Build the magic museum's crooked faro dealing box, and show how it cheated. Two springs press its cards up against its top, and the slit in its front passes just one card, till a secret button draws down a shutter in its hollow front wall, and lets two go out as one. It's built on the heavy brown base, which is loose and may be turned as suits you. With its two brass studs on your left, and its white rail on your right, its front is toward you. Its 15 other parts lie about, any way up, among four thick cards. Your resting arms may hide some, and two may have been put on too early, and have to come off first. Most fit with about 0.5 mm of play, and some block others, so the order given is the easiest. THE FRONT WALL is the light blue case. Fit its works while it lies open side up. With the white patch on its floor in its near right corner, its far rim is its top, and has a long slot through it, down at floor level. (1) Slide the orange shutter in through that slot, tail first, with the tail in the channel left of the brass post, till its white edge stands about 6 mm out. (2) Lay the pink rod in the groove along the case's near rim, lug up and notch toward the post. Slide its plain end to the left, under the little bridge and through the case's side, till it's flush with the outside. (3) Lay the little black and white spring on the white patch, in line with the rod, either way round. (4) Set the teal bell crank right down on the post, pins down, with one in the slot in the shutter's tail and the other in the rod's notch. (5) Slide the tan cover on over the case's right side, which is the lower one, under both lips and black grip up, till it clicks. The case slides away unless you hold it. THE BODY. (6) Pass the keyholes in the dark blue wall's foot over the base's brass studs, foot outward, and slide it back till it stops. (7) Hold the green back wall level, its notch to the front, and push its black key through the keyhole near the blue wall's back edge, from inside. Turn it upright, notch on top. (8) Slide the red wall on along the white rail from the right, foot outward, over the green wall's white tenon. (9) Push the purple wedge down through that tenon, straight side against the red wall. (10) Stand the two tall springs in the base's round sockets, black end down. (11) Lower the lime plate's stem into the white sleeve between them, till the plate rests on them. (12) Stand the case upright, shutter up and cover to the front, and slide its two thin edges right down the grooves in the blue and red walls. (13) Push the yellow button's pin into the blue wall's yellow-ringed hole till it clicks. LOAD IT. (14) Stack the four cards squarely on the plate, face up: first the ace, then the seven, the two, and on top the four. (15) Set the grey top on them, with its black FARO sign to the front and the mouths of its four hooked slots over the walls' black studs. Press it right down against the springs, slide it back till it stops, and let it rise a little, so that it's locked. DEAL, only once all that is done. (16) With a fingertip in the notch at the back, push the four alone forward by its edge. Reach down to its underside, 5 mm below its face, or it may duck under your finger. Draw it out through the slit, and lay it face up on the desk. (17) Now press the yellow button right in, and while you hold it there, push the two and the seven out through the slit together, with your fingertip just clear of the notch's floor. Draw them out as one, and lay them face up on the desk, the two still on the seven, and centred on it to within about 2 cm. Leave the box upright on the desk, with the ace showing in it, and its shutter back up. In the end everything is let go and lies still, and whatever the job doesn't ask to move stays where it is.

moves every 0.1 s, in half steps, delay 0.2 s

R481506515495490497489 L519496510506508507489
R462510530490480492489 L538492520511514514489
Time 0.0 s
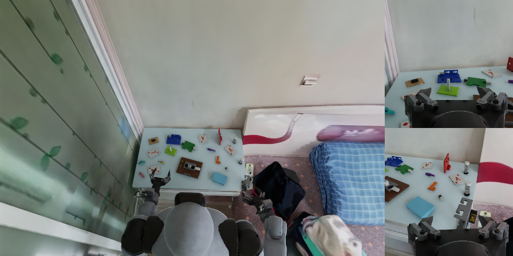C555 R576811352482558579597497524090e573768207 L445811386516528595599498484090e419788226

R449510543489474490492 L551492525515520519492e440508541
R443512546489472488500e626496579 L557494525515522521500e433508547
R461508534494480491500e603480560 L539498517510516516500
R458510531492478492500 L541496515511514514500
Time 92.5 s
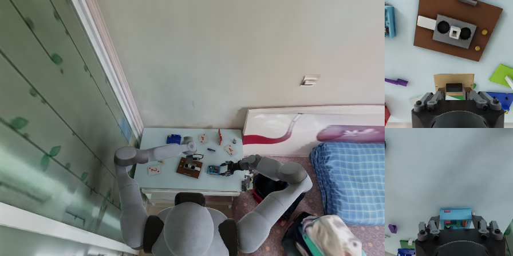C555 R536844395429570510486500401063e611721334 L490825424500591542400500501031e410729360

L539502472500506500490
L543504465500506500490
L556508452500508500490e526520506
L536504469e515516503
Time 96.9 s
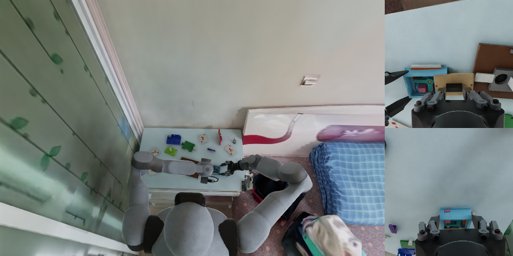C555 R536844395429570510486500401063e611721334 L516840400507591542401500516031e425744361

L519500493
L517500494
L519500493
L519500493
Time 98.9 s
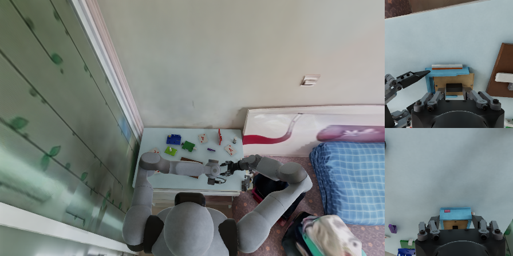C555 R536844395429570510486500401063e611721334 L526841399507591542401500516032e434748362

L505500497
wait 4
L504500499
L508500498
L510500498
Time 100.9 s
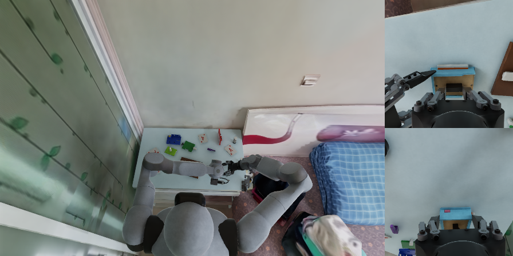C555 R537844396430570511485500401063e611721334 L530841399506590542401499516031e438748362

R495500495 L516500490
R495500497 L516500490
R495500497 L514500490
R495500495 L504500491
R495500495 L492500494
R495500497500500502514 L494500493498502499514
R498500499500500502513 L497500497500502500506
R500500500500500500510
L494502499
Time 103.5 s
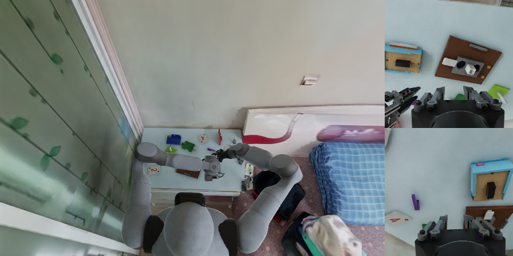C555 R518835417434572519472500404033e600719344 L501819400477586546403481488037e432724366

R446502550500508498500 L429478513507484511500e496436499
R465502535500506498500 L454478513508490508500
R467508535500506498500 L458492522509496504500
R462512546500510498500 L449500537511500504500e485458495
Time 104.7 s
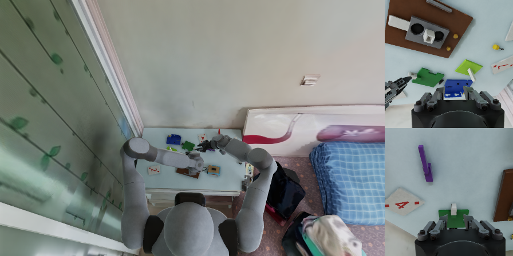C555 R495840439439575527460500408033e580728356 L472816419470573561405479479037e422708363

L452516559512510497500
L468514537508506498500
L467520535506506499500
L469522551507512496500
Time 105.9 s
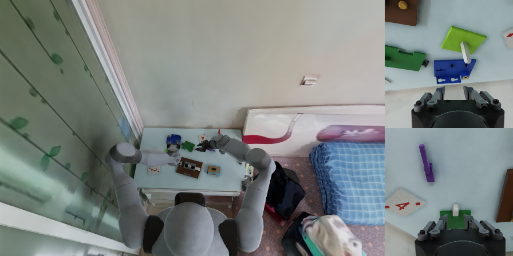C555 R496841439439575527459500409033e579729356 L453827448491564577401490497037e405715358

L461536542502508493500
L467532533501506496500
L478518520
L487516513500504498500
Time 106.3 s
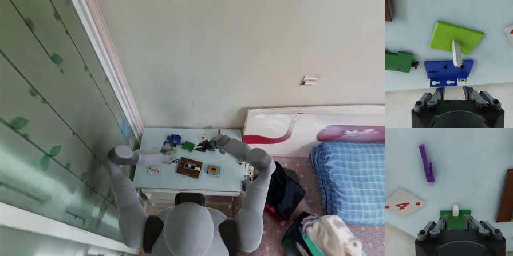C555 R496841439439575527459500409033e579729356 L449833456501562579400496504037e401720357

L491520514501506496500
Re507506496 L481520517
Re507506496 L488518511500502498500
L494514510
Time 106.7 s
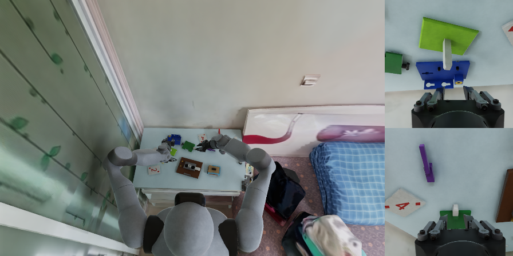C555 R496841439439575527459500409033e579729356 L447836459504561579400498507037e401723356

L492512508500502498500
L494510508
L494510508500502498500
L496510509
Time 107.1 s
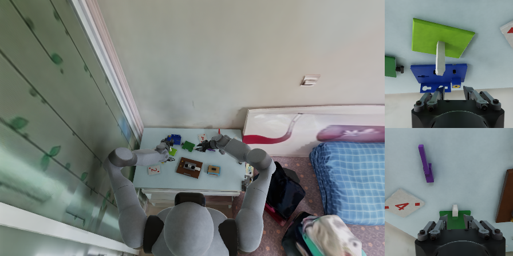C555 R496841439439575527459500409033e580730356 L446838461506562579400499509037e401725356

L495508505501502498500
L499504502
hold
hold
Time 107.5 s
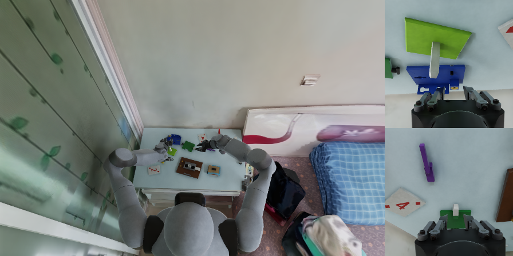C555 R496841439439575527459500409033e580730356 L445839462508561579401500510037e400726356

hold
R496504501 L503502505
R492508502 L502506510
R490510502 L504508509
R488508503 L504508507
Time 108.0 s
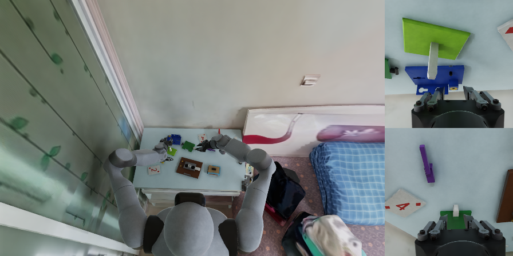C555 R496842439439575527459500409033e579731356 L445840463508561579401500510037e401727356

R488508503 L504508507
R488506503 L502508510
R486508503 L502508510
R487508505 L504508509
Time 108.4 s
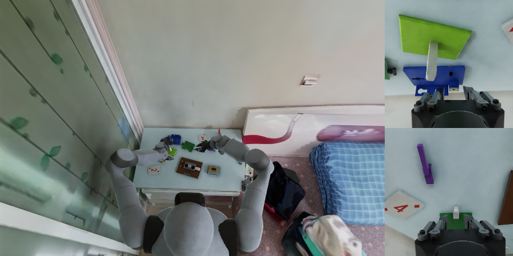C555 R495844440440575527459500409033e578732356 L445841464508561579401500510037e402729357

R488508503 L504508507
R488506503 L504508507
R489506505 L502508508
R490502502500500502468 L503506505500500500471
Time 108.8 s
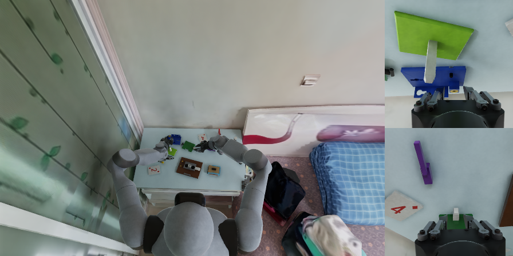C555 R493845440440575527459500409033e576734357 L445843466508561579401500510037e403730357

R494500501500500502468 L502504501498500500471
R496498501500500500480 L504502499498500500481
R496498501500502500489 L504500499500500500489
R496498501500502500489 L504502499500500500489
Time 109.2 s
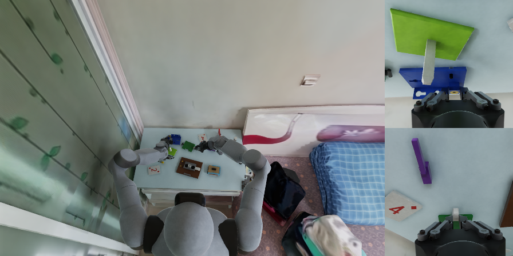C555 R492846441439575527459500409012e575735357 L445843467508561579401500510020e404731357

R498498500500500500489 L504502499500500500489
hold
hold
hold
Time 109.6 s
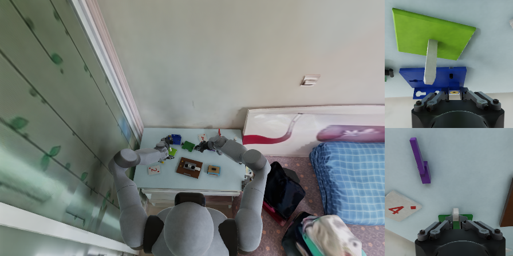C555 R492846440439575527459500409012e576734357 L446843467508561579401500510020e404730357

hold
R506472501 L504474499496498501490
R516446498 L506446501494498501490
R541444500 L518432508490496502490
R559458496 L525436510484490504490
R568470490 L540440511482492502490
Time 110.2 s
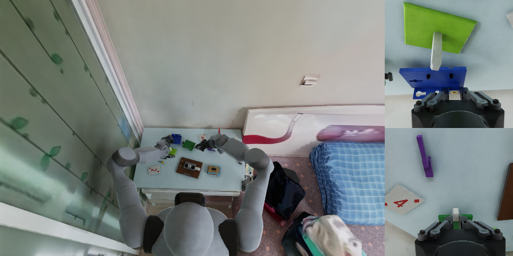C555 R497837440439575527459500409012e581728355 L447836466503568574400498506020e405724358

R546478493500502498490 L532452513490496500490
R544476494 L519452512490492500490
R551472490 L521454501484488500490
R571468495 L537438510485488499490
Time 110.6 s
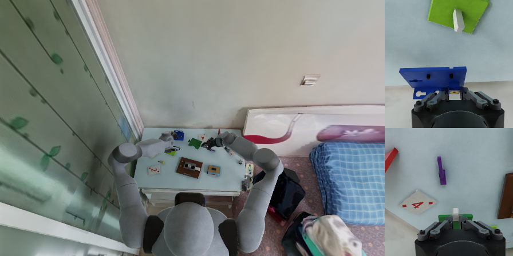C555 R506833439440575527458500409012e588723352 L451831465499576565400497501020e409718360

R549476497e538490477 L525452510492492500490
R544476494e535492475 L524458505491492498490e513490503
R551470490500502500490 L523460492485486497490e517490504
R568466494 L538450497486486495490
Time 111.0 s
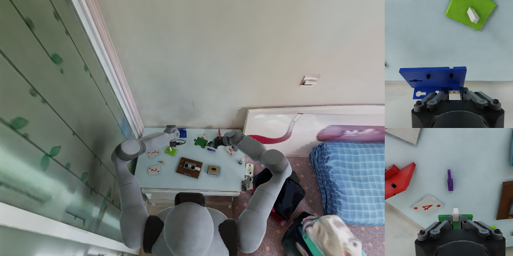C555 R517827438440575527458500409012e595720348 L456823465494582557400497494020e413714361

R546476495 L529460501491492498490
R544478494 L529462491491488498490
R553472489 L539464472485480495490
R557472499 L548462476486484495490
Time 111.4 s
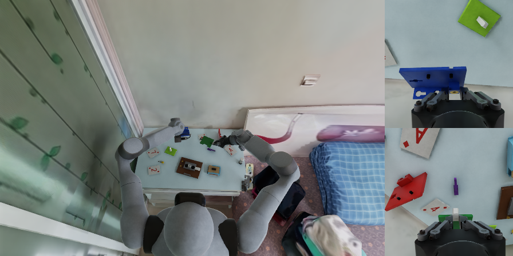C555 R528822436441576528457500410012e601716343 L462817462490588547401498484020e418712362

R529486499 L543472471490486492490
R506496499 L537486458488484493490e500510502
L543490449487484491490e500514502
L546502442487484489490
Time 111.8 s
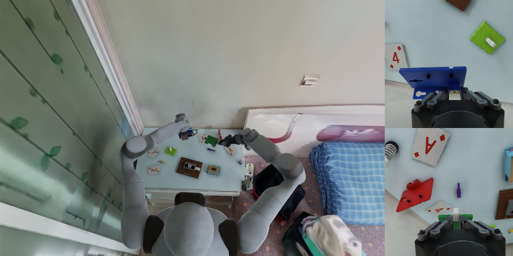C555 R535818436441576528457500410012e604714340 L471812454489593536404499472020e422711363

L537510440485488489490
L533514439483488490490
L516506465490492494490
L513504462486492493490e492518500
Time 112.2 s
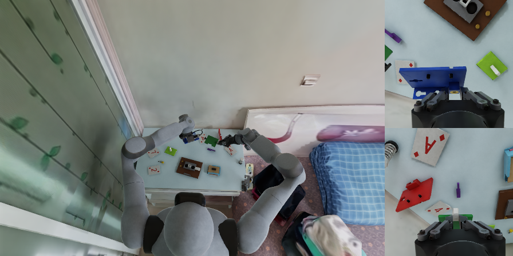C555 R535818436441576528457500410012e604714340 L479814441493597524408503462020e421714363

L515506443477486491490e492520500
L513504458482490492490
L505496470480490494490
L501492463471486492490
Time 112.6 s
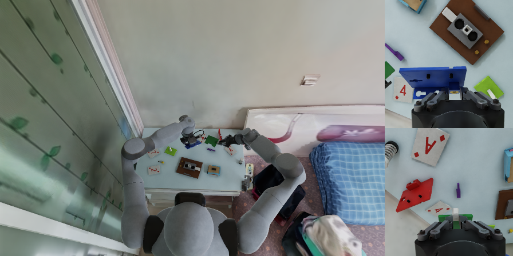C555 R535818436441576528457500410012e604714340 L482816431496599511410502456020e421717364

L498486467470484493490
L492482473468482495490
L489476478470480497490e534494506
L486476483471478499490e538486505
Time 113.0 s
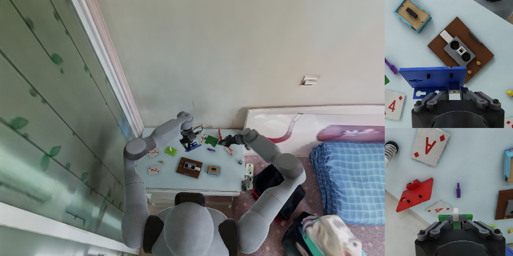C555 R535818436441576528457500410012e604714340 L481814422500599487416493447020e424718364

L474474486474476502490
L474474486475474500490
L461482485478474503490
L450492487483470506490
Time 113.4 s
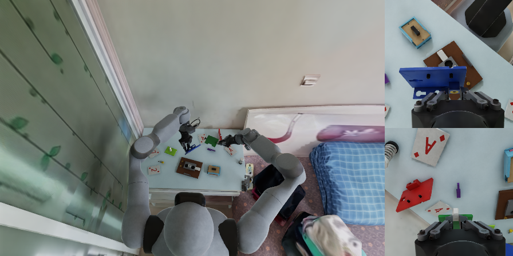C555 R535818436441576528457500410012e604714340 L482810414510593465425484436020e431714365

L446514482488468503490
L459528473488468495490e445490495
L473542463493468487490
L475554463499468486490
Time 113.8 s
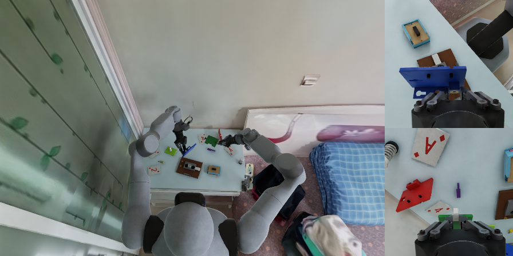C555 R535818436441576528457500410012e604714340 L475812410520588457440477423020e431707364

L477556456500470484490
L483554457504474483490
L490534467503482487490e431506479
L491528471503486487490e437510478
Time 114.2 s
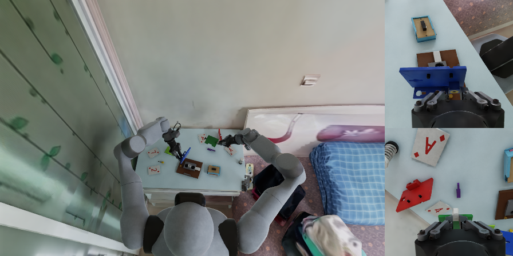C555 R535818436441576528457500410012e604714340 L471824403540585466457485411020e415707361

L502528481508488484490
L494530475507490488490
L495524479506490490490
L494518483504492491490
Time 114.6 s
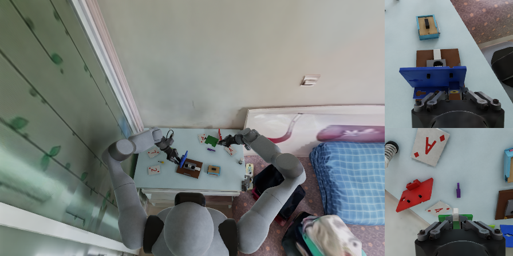C555 R535818436441576528457500410012e604714340 L470830399550583474464493407020e404708357

L495516487502494493490
L495512489503496495490
L498510490503496495490
L496510493503496495490
